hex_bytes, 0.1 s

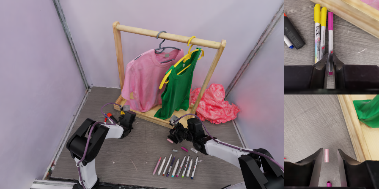R 183 789 416, -64 54 54, 61 -8 79, 31. L -95 846 516, -10 64 76, 99 0 13, 9. Camera 864, 1 73 69, 100 -1 0

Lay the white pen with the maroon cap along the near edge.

800800800800800800A5C87C7FC7977DC8547D4FFF
